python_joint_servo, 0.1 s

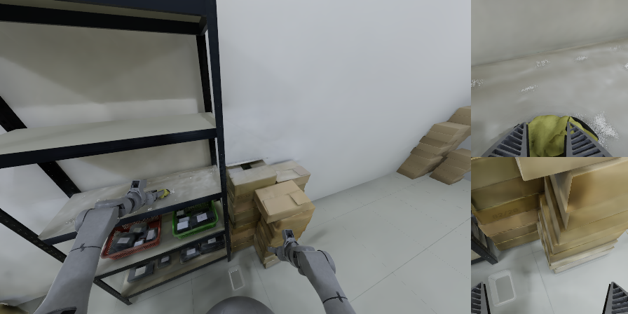R joints -68 0 0 -101 1 -54 -1, 435 -225 -219, 48 0 -88, -1 -100 0, 119. L joints 53 22 -22 -97 -8 44 -24, 639 486 28, 82 2 -57, 2 -100 -1, 36. Base. Camera 58 25 636, 85 0 -53, 0 -100 0
right.servo_j([-1.187, 0.008, -0.004, -1.769, 0.009, -0.949, -0.016])
right.gripper.move(0.119)
left.servo_j([0.920, 0.380, -0.387, -1.695, -0.131, 0.775, -0.414])
left.gripper.move(0.036)
base.move(0.000, 0.000, 0.000)

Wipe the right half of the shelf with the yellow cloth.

left.servo_j([0.905, 0.366, -0.366, -1.699, -0.126, 0.787, -0.395])
